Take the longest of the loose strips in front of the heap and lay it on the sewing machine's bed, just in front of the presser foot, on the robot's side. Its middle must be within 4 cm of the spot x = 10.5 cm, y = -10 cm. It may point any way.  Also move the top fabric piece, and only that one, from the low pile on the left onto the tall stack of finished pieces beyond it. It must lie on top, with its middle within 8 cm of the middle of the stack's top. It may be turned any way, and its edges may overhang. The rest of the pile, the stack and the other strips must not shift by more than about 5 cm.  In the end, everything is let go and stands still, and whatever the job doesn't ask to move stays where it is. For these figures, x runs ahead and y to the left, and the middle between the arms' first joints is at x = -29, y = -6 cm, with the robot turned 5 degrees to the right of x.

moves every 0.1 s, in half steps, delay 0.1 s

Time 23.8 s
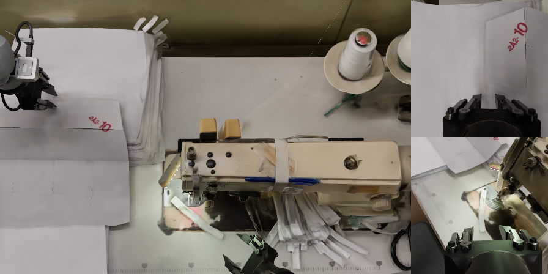C571 R518808298458576549551475582050e622698267 L419816379521597515495516401026e404691295

L502502500500500500474
L500502500500500500485
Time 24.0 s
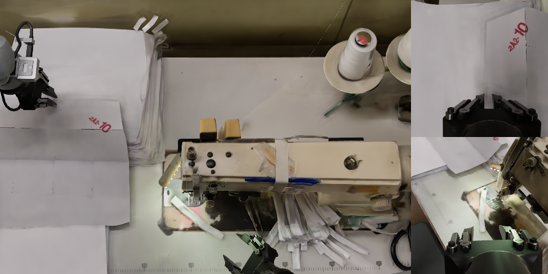C571 R518808298458576549551475582050e622698267 L419816379521597515495516401012e404692295

L500500500500500500493
L500500500500500500493
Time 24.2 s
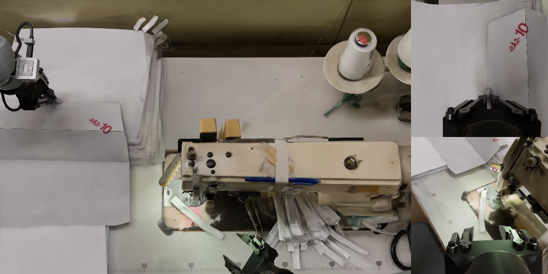C571 R518808298458576549551475582050e622698267 L419816379521597515495516401008e405692295

L500500502500500500493
L500488500
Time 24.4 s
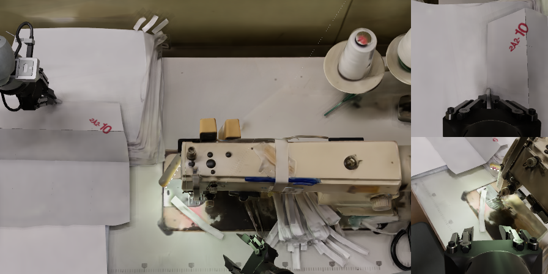C571 R518808298458576549551475582050e622698267 L419816379521597515495516401008e405692295

L500476500
L498446500
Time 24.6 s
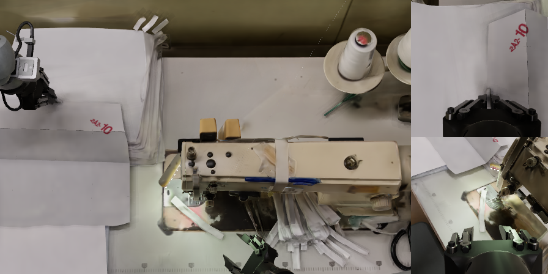C571 R518808298458576549551475582050e622698267 L420815379522597515495516401008e404690295

L494428498
L494450500
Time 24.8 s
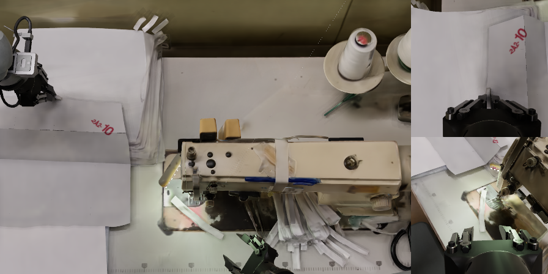C571 R518808298458576549551475582050e622698267 L420809379522596515495516401008e403687294

L494486498
L493506492
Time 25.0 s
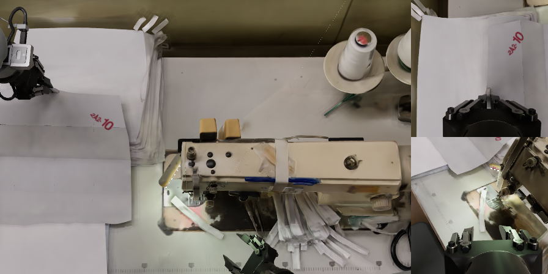C571 R518808298458576549551475582050e622698267 L420804380522596515495517402008e402683294

L492504497
L496502498
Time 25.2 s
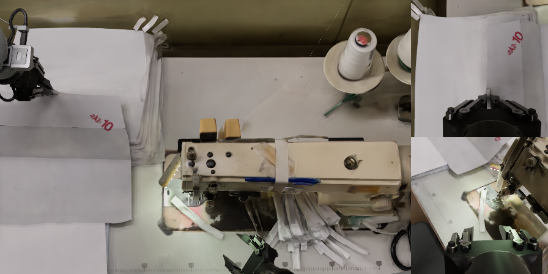C571 R518808298458576549551475582050e622698267 L420805379522596515495516401008e402683294

hold
hold
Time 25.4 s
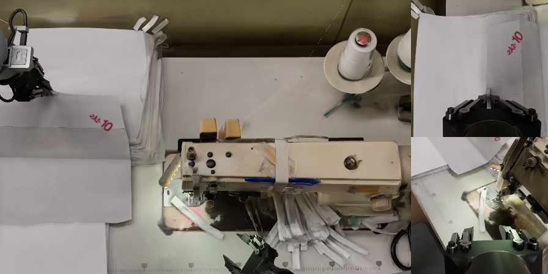C571 R518808298458576549551475582050e622698267 L420805379521597515495516401008e402683294

hold
hold
L508490521516500501493
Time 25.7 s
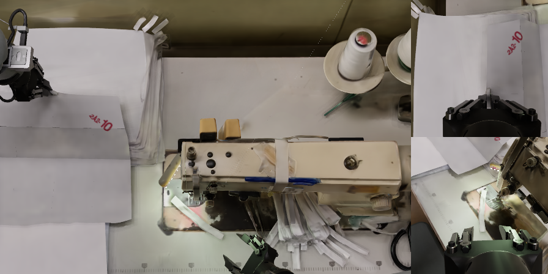C571 R518808298458576549551475582050e622698267 L420805379521597515495516401008e402683293

L517480543532500500493
L527476542536502497493
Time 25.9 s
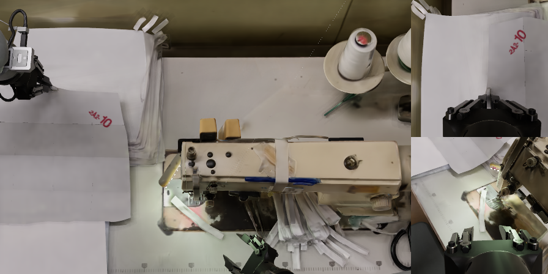C571 R518808298458576549551475582050e622698267 L420803383520595523496525403008e401681293

L529480540536502497493
L527480540534500497493
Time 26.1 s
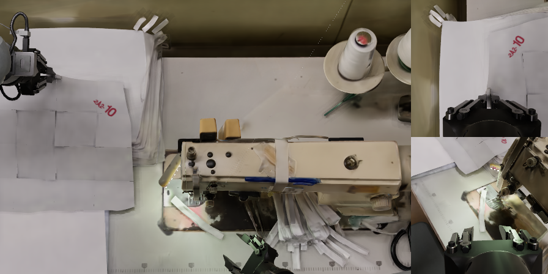C571 R518808298458576549551475582050e622698267 L422801389521591536495538408008e398679291

L527478540534500497493
L527478544536502497493
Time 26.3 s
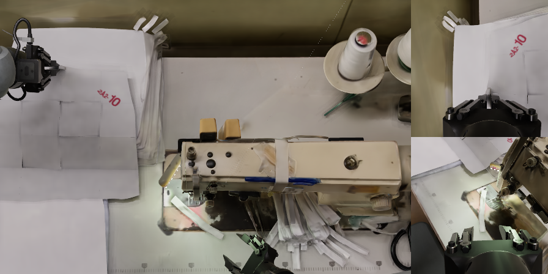C571 R518808298458576549551475582050e622698267 L425798395521583551496553415008e396678289

L527480544534502497493
L523492544528500498493
